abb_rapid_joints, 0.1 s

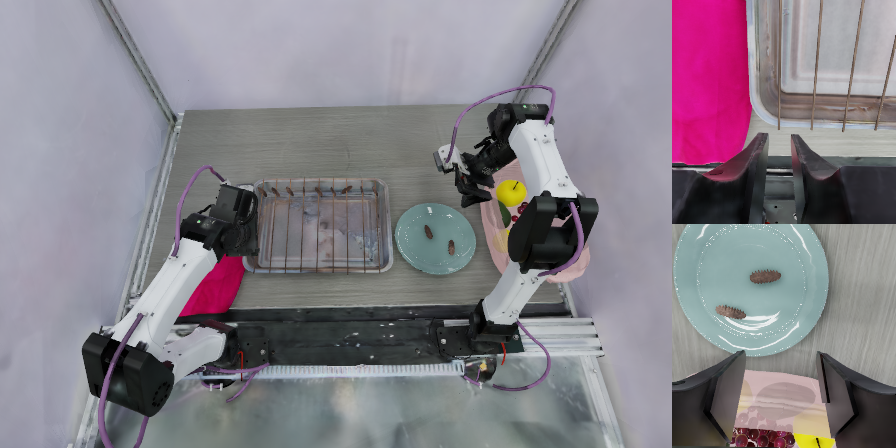R joints -7 105 99 -90 -30 -101, 325 -286 169, -3 50 -86, 100 5 0, 60. L joints -21 64 54 -54 -9 -17, 223 239 138, 46 -2 -89, -3 -100 1, 17. Camera -154 37 941, 47 -1 -88, -5 -100 -1
T_ROB_R: MoveAbsJ [-6.5,104.6,98.9,-89.7,-29.6,-100.5], vmax, fine, tool0;
T_ROB_R: g_MoveTo 59.8;
T_ROB_L: MoveAbsJ [-20.6,63.6,53.6,-53.7,-8.9,-17.3], vmax, fine, tool0;
T_ROB_L: g_MoveTo 17.3;

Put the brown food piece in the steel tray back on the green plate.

T_ROB_R: g_MoveTo 60.1;
T_ROB_L: MoveAbsJ [-16.7,61.3,53.1,-54.1,-6.2,-11.5], vmax, fine, tool0;
T_ROB_L: g_MoveTo 17.6;
